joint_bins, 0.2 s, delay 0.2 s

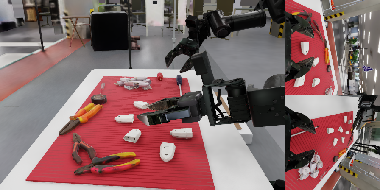R joints 19 -49 -7 -102 -17 5 50, 417 -294 94, 50 67 -55, 84 -52 14, 61. L joints 8 21 -15 -109 15 18 0, 522 134 90, 90 -33 -30, -35 -93 -3, 71. Camera 483 787 395, 6 -93 -36, -100 -6 0

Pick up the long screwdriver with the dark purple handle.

82 124 157 179 142 95 174 152 110 121 112 133 124 151 126 161
